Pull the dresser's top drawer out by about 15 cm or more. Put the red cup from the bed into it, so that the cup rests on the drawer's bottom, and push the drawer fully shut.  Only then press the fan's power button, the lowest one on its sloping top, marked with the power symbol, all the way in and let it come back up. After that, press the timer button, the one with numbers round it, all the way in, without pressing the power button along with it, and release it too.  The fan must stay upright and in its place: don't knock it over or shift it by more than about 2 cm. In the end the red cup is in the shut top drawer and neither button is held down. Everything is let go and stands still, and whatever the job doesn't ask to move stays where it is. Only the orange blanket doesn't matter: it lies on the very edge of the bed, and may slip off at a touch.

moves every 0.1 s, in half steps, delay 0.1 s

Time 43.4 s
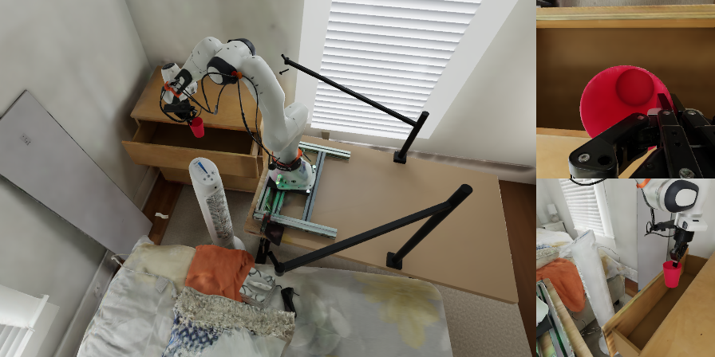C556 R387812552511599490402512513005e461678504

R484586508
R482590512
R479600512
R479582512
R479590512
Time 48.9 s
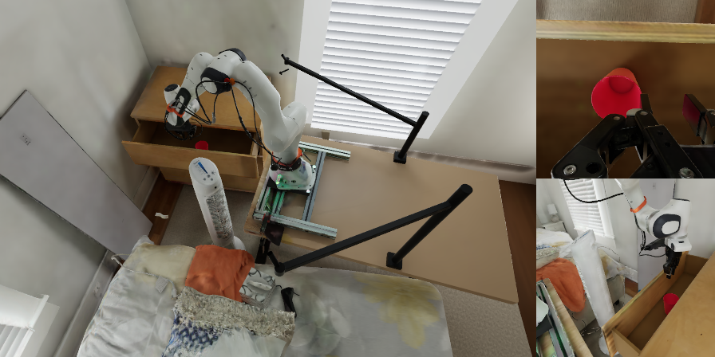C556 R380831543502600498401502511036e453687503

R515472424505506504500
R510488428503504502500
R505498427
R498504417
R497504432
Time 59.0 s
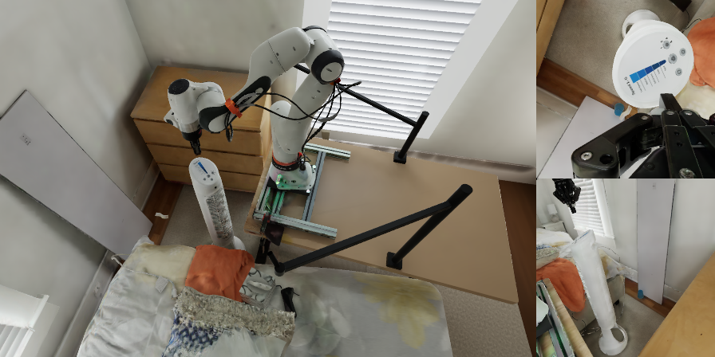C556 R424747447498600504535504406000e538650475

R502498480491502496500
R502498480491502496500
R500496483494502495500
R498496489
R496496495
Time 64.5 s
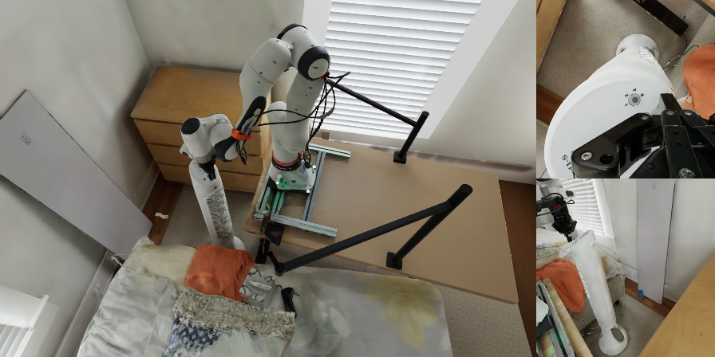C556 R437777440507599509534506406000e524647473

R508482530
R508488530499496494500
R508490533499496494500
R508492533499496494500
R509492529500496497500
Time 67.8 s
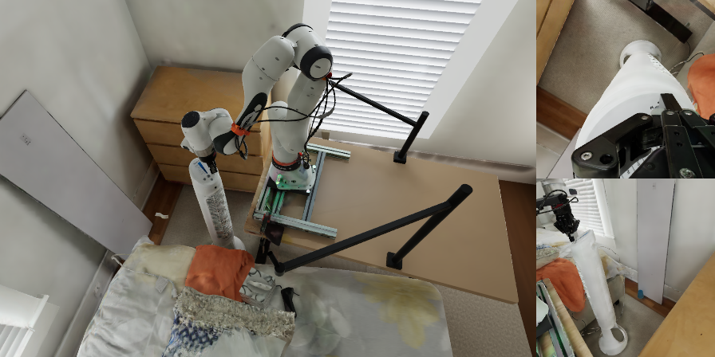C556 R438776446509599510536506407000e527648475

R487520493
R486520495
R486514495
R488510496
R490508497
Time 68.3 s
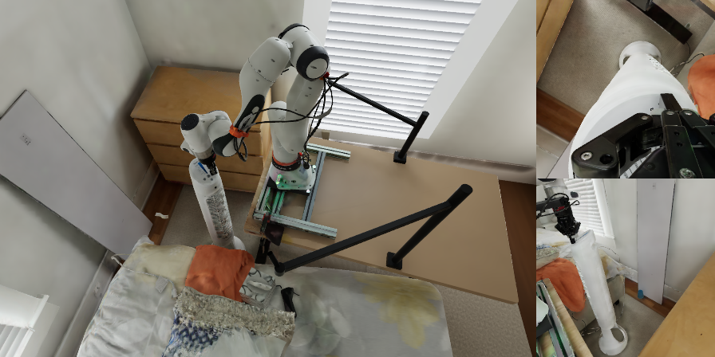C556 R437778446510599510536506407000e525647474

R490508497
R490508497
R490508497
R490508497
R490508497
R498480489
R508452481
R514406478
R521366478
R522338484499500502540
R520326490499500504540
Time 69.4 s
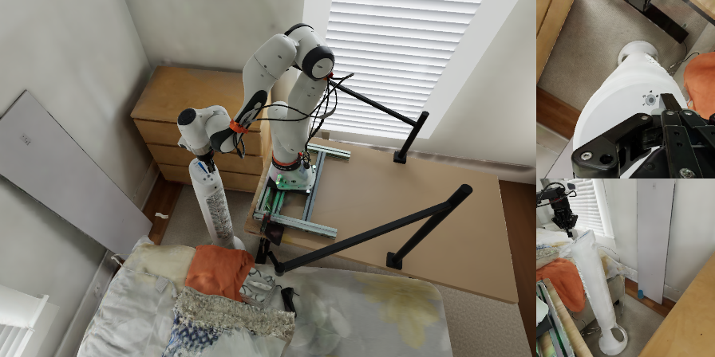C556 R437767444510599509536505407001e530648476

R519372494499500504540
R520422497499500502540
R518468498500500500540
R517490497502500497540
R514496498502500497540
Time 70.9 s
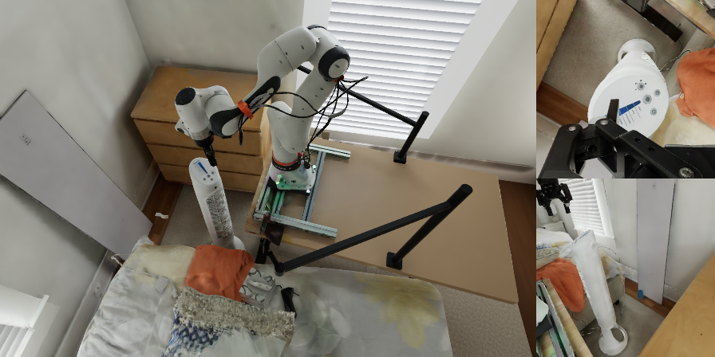C556 R439748443508599508536505407087e541652480

R502504501
R502504501
hold
hold
hold
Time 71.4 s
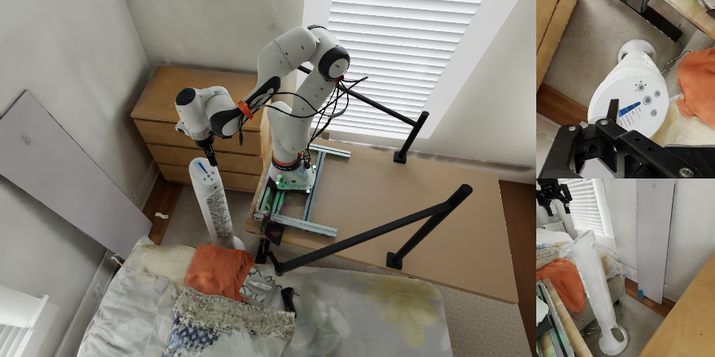C556 R440748443508599509535505407087e542652480

hold
hold
hold
hold
hold
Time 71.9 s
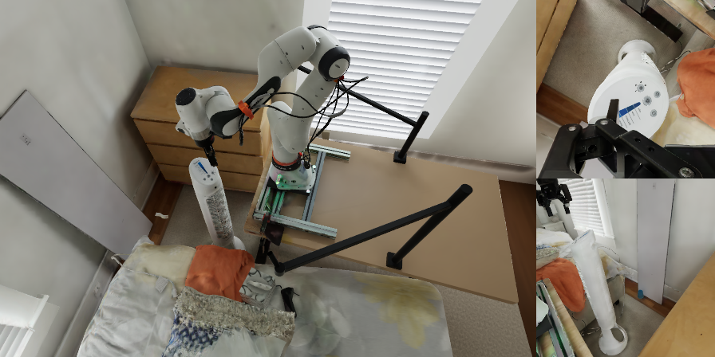C556 R440748443508599509535505407087e542652480

hold
hold
hold
hold
hold
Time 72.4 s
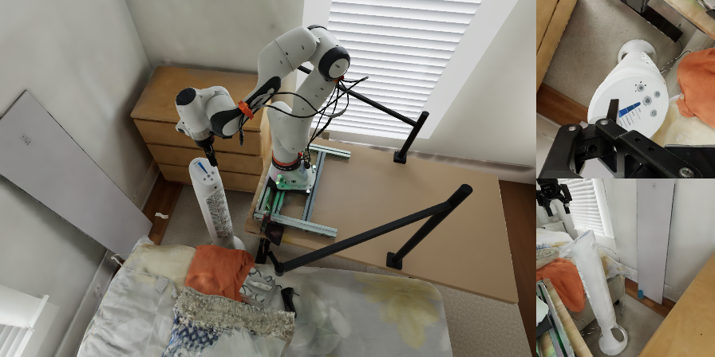C556 R440748443508599509535505407087e542652481

hold
hold
hold
hold
hold
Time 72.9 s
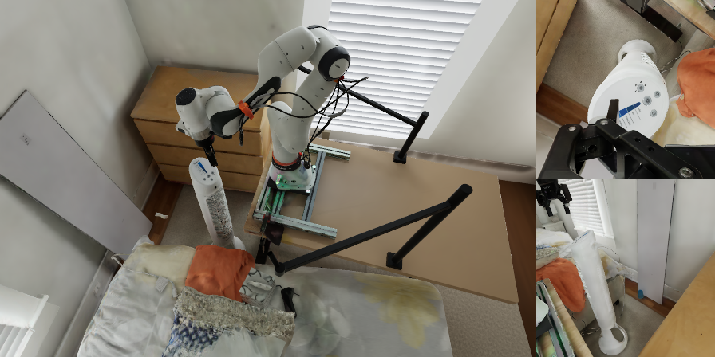C556 R440748443508599509535505407087e542652481

done
